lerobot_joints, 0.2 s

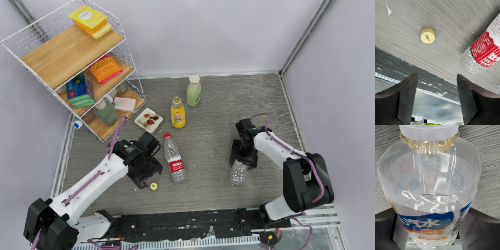R joints 11 96 53 -49 0 29, 221 -242 27, -4 0 -100, -31 -95 1, 58. L joints -38 82 61 -67 -1 -79, 170 136 118, 4 -1 -100, 67 -74 4, 60. Camera -1 3 922, 44 -2 -90, -5 -100 0
{"right_j1.pos": 10.7, "right_j2.pos": 96.2, "right_j3.pos": 52.8, "right_j4.pos": -48.7, "right_j5.pos": -0.1, "right_j6.pos": 29.4, "right_grip.pos": 66, "left_j1.pos": -37.5, "left_j2.pos": 82.3, "left_j3.pos": 61.4, "left_j4.pos": -66.7, "left_j5.pos": -0.7, "left_j6.pos": -79.5, "left_grip.pos": 68}

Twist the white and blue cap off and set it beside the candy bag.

{"right_j1.pos": 12.1, "right_j2.pos": 90.3, "right_j3.pos": 56.9, "right_j4.pos": -53.7, "right_j5.pos": 1.7, "right_j6.pos": 28.1, "right_grip.pos": 20, "left_j1.pos": -39.7, "left_j2.pos": 84.6, "left_j3.pos": 72.1, "left_j4.pos": -72.1, "left_j5.pos": -5.9, "left_j6.pos": -59.2, "left_grip.pos": 68}
